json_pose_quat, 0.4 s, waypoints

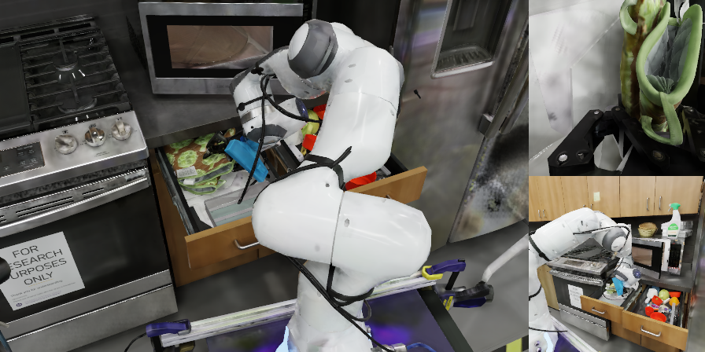R 678 74 -92, 36 66 -66, 29 59 75, 53. Camera -438 236 895, 70 -20 -68, -28 -96 0
{"arm": {"position": [0.678, 0.074, -0.092], "rotation": [0.105, 0.213, 0.887, 0.397], "gripper": 0.053}}

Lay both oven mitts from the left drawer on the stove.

{"arm": {"position": [0.671, 0.081, -0.098], "rotation": [0.092, 0.218, 0.889, 0.392], "gripper": 0.009}}
